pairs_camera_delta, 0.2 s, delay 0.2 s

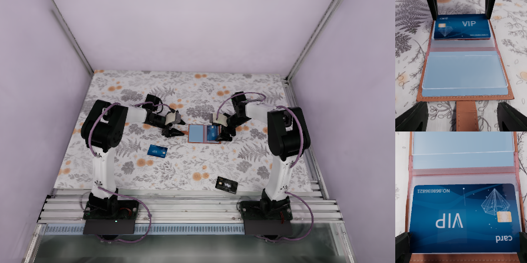R 97 2 951, -58 41 71, 4 -85 52, 84. L -73 -14 939, 87 28 40, -5 86 -50, 58. Camera 850, 4 -49 -87

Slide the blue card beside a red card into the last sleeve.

R: position x=-7 y=-11 z=-16 rotation rx=+0.4 ry=+4.5 rz=-0.9 grip=-4 | L: position x=+0 y=+0 z=+0 grip=-1
